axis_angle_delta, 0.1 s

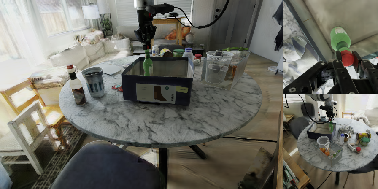R 725 -13 186, 0 -4 -100, 3 100 -4, 24. Camera 245 569 339, 59 -64 -49, -76 -65 -6

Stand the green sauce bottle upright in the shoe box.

position: -0.3 0.3 -0.2; rotation: 1.00 0.01 -0.03 2.1; gripper: 0.0
